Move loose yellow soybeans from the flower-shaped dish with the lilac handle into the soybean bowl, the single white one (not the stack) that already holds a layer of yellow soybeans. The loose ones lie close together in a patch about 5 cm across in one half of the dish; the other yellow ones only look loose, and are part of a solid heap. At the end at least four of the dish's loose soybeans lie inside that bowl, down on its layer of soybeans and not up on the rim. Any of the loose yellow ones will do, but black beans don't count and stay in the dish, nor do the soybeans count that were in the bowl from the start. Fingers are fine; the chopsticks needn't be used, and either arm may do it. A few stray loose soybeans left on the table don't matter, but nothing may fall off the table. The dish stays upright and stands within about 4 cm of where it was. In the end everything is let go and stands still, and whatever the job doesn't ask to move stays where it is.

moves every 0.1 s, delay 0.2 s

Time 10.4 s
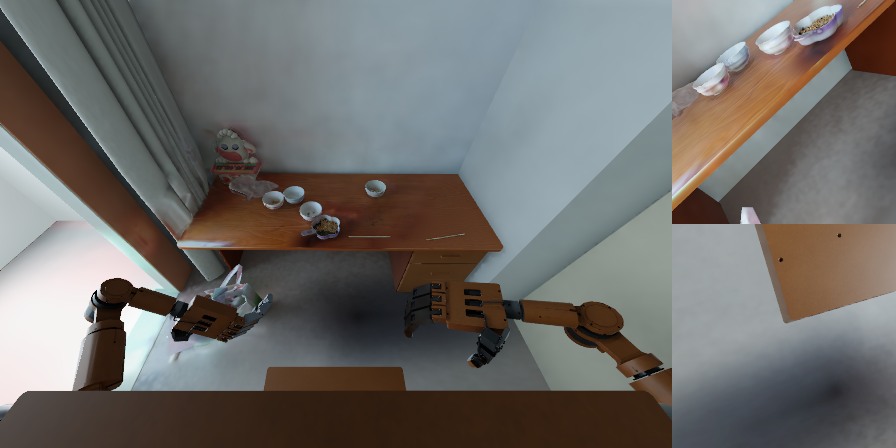C547 R584672299537588470527459413114e659616227 L401692340468526591595501533121e389639247 E500547

B519494518
B519494518
B519493518
B519493518
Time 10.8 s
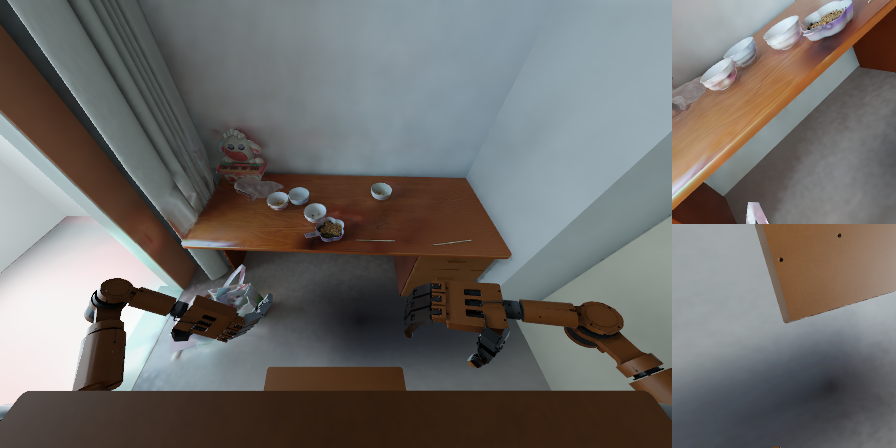C547 R585671299537588470527459413114e661614227 L403691340469526591595501532121e390638247 E500547

B518493518
B518493518
B518493518
B518493517
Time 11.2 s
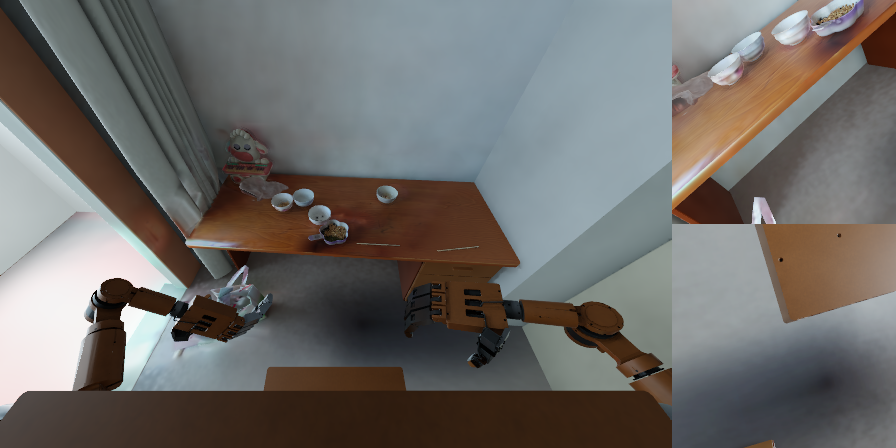C547 R583672297537588470527459413114e659616225 L401692339469526591595501532121e388639246 E500547

B518493517
B519493518
B519493518
B519493518
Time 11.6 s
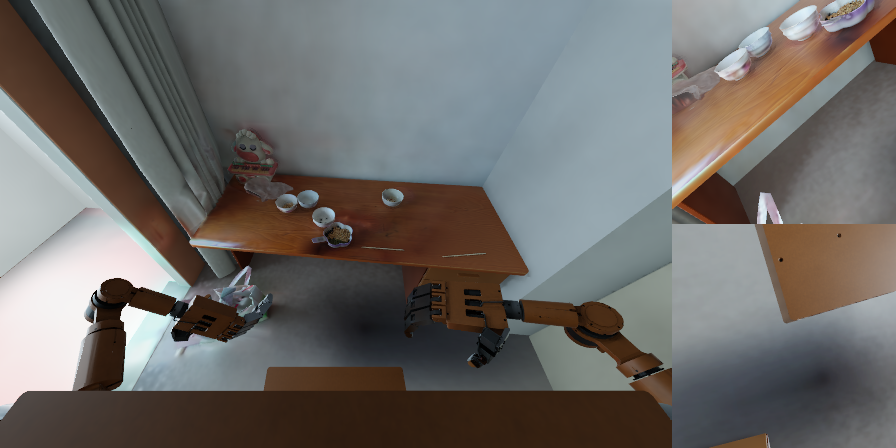C547 R584672301537588470529459414114e661616230 L401692339467526591594501534121e390639246 E500547

B518493518
B518493518
B518494518
B518494518
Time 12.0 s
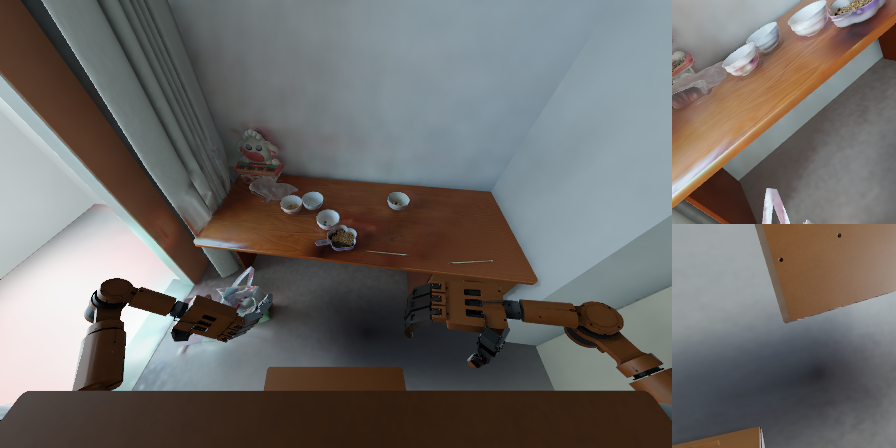C547 R583675294537588470527459413114e659618222 L401695336469526591595501532121e388642243 E500547

B518494517
B518493517
B518493517
B518493518
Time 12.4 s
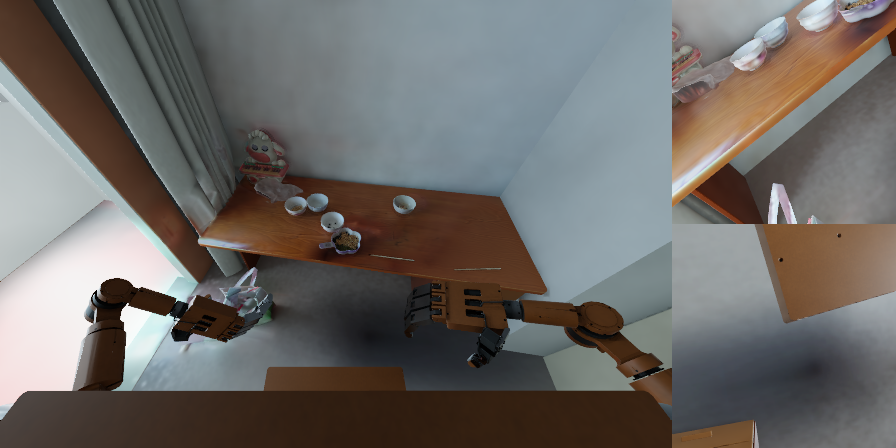C547 R584672298537588470527459413114e659615226 L401692340469526591595501532121e388639247 E500547

B519493518
B519493518
B519493518
B518493518
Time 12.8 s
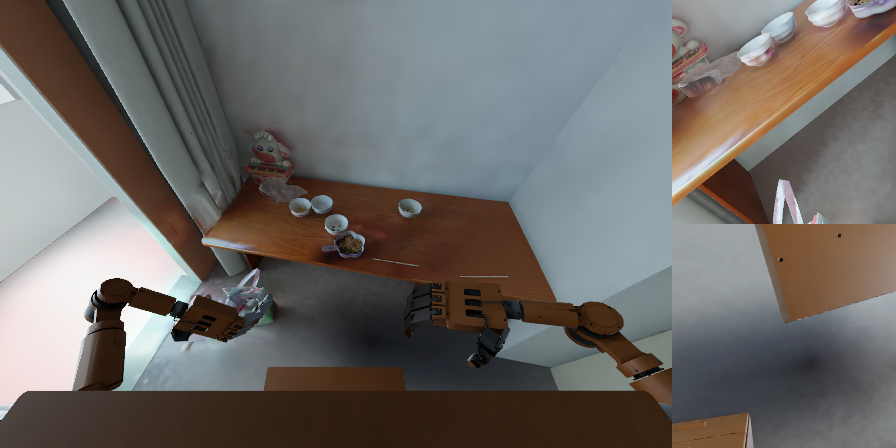C547 R581673298537588470527459413114e657616227 L398693339468526591594501533121e386640246 E500547

B518493518
B518493518
B518493518
B518493517
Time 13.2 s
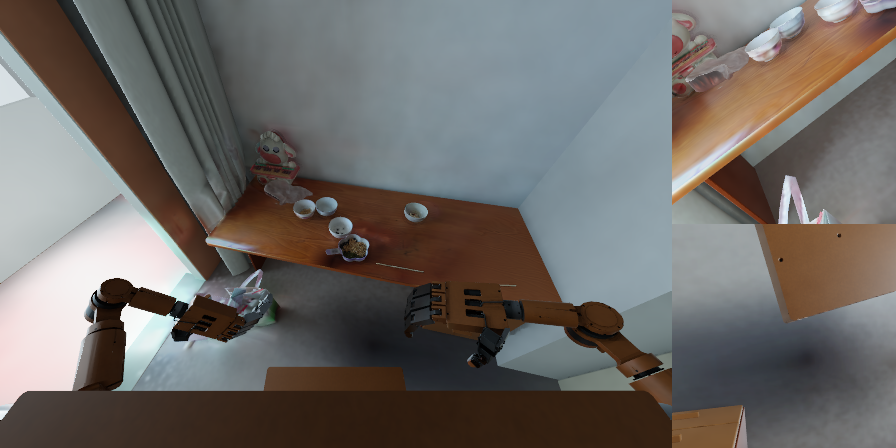C547 R583673297537588470528459413114e659616226 L400693338468526591594501533121e388640245 E500547

B518493517
B518493518
B518493518
B518493518
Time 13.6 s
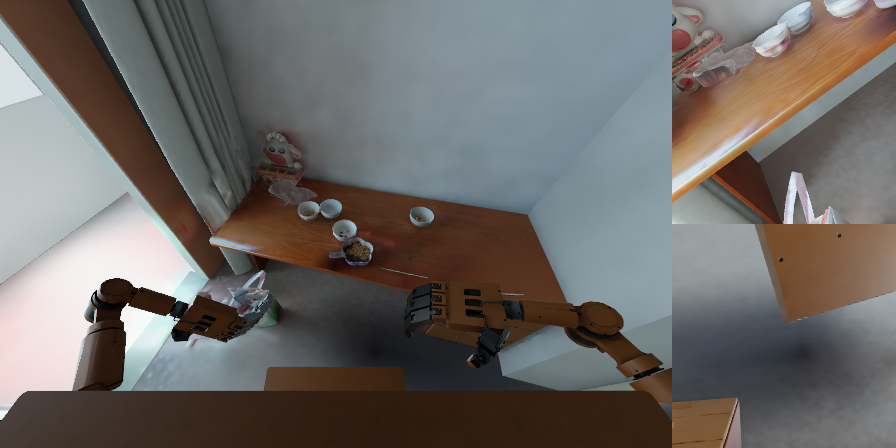C547 R589673298537588470527459413114e664616225 L407693340469526592595501532121e394640247 E500547

B518493518
B518493518
B518493518
B518493518
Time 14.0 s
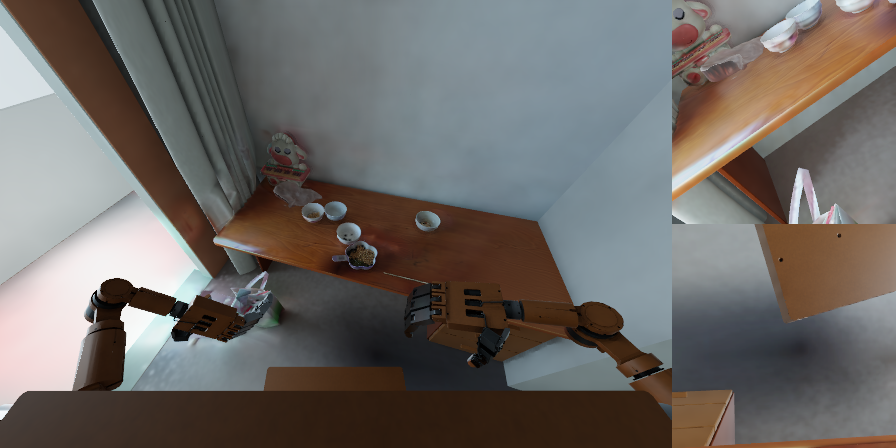C548 R585674298537588470528459413114e661617227 L402694338468526591594501533121e390641245 E500547

B519493518
B518493518
B518493517
B518493517
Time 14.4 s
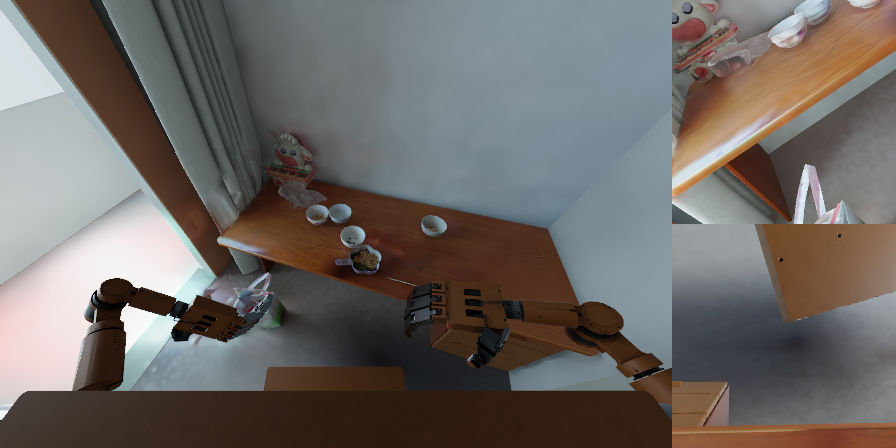C547 R584674299537588470527459413114e660617227 L401694340468526591594501533121e389641246 E500547

B518493518
B518493518
B518493518
B518494518
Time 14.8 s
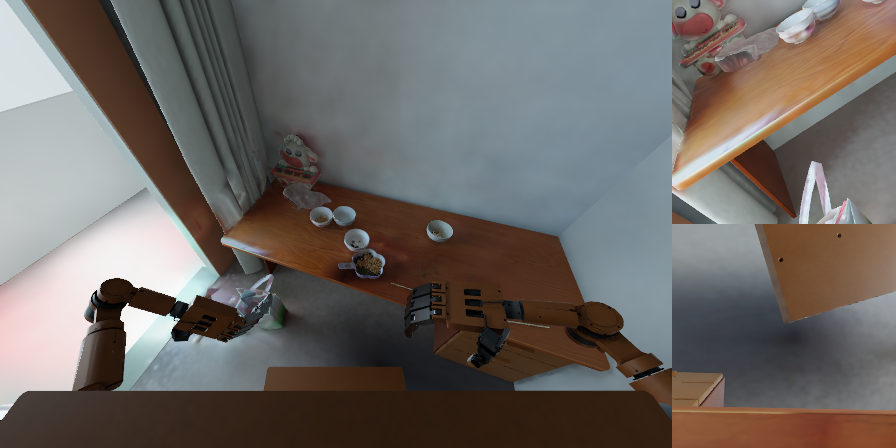C547 R580672299537588470527459413114e655616226 L398692342469526592595501532121e385639248 E500547

B518494518
B519494518
B519494518
B519494518
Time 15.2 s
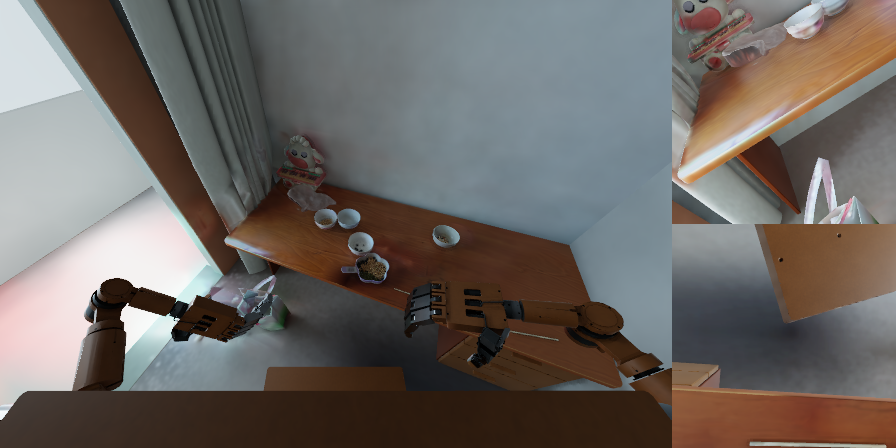C547 R583672303537588470528459413114e659615232 L400691343467526591594501534121e388639249 E500547

B519494517
B519494517
B519495518
B519495518
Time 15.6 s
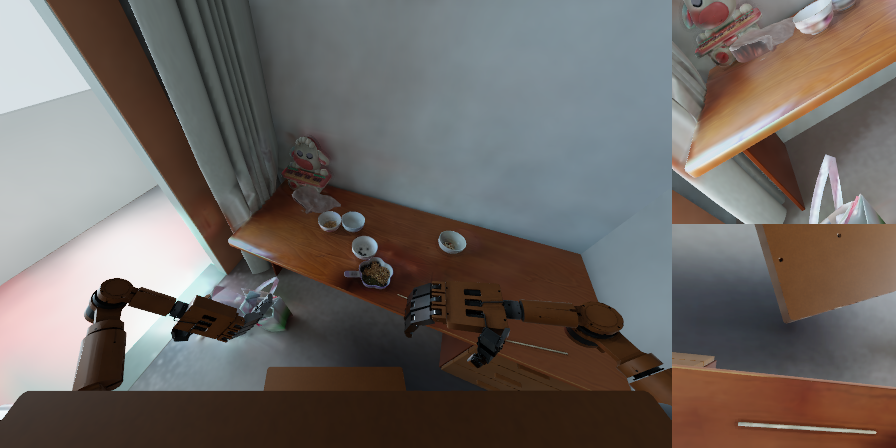C547 R585671296537588470528459413114e662614225 L403691336468526591594501533121e391638243 E500547

B518495518
B518495518
B518494518
B519494518
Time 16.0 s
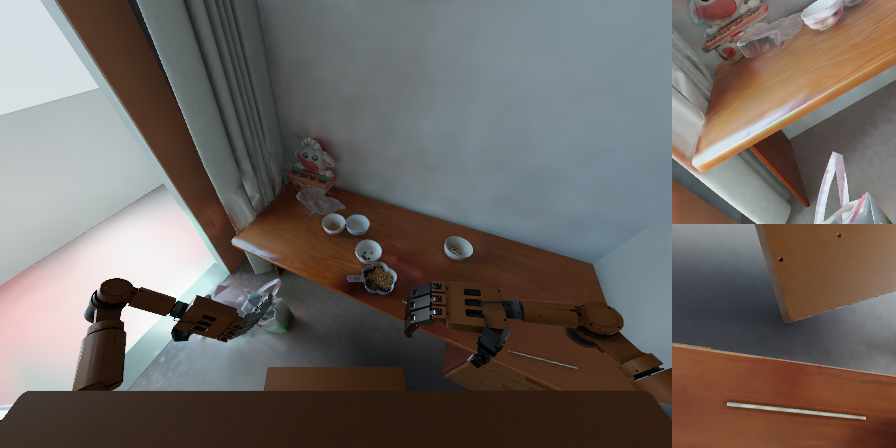C547 R588673297537588470527459413114e663617225 L405693338468526591595501533121e393640244 E500547

B519494518
B519494518
B519495517
B519495517
